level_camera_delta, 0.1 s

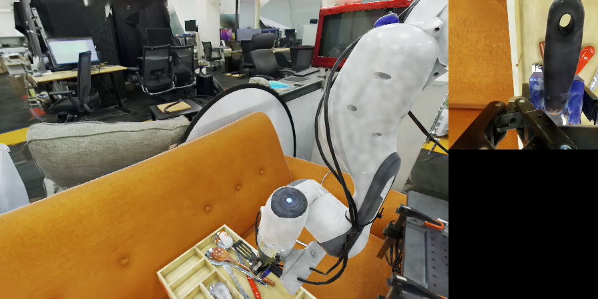R 101 634 405, -4 97 25, -77 13 -63, 53. Camera 836, -2 49 87, 100 4 0

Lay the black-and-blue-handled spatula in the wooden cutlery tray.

R482524493502500499461
